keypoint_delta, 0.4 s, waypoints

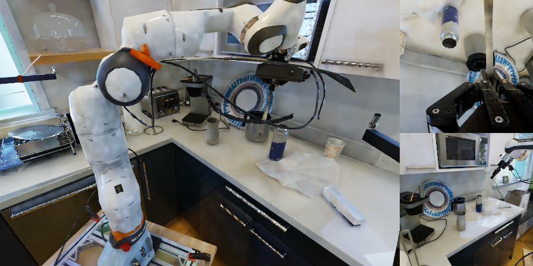R 300 195 768, 19 82 54, -92 -5 40, 10. Camera 626, 0 47 88, 100 0 0

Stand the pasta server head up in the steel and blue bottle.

R534498488498493509517495500
